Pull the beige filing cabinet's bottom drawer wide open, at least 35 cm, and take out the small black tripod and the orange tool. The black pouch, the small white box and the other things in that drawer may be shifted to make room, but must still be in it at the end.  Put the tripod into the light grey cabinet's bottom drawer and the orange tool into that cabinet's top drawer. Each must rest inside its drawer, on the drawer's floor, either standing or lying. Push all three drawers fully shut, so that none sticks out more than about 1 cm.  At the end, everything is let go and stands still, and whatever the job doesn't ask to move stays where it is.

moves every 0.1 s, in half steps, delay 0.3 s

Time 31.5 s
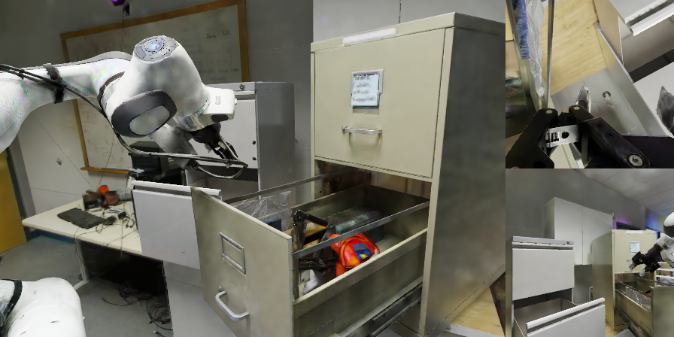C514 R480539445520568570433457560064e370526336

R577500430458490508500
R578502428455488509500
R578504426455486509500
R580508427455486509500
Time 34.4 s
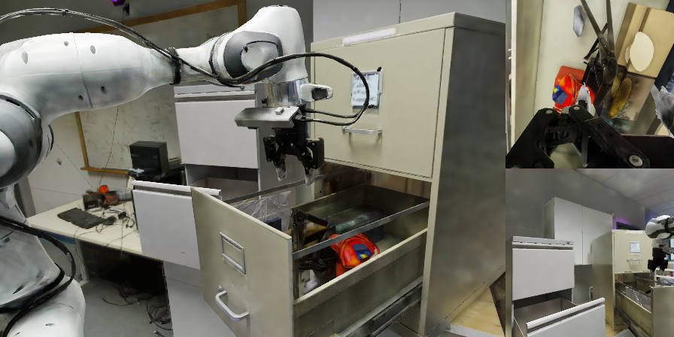C514 R522552416509599510427500568064e410513360

R493498497
R496498500
hold
hold
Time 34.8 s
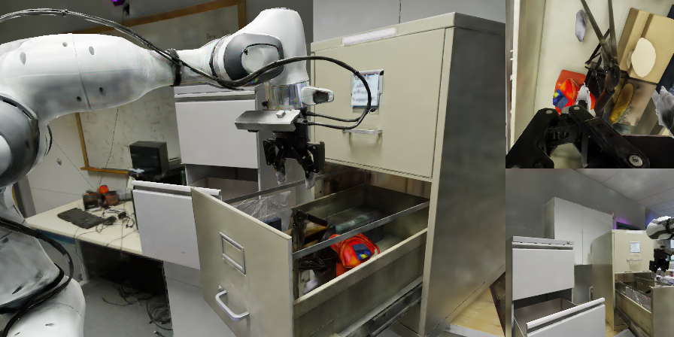C514 R521553414509599510426500567064e409513360

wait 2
R506530502
R511558505
R516578504
R519588506501502498500
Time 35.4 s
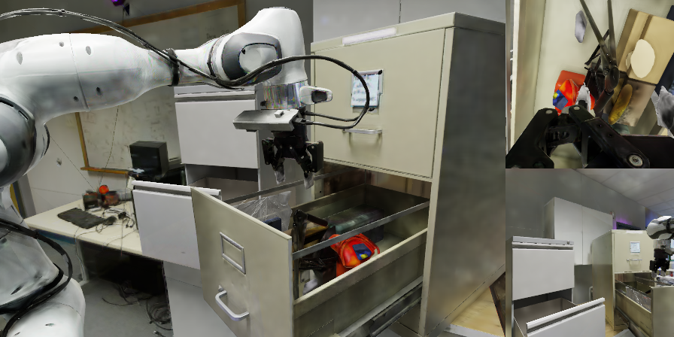C514 R520553414509599510426500567064e408513359

R518588508
R517576507
R514564508
R511538505
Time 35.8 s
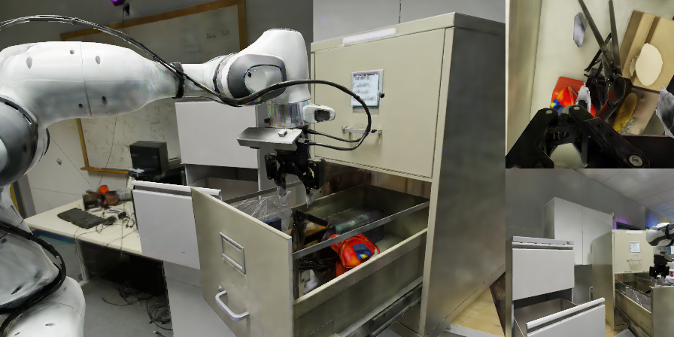C514 R522565414507599509426499568064e408513359

R509518504
R509502504502500496460
R509496504502500494460
R509494504502500494460
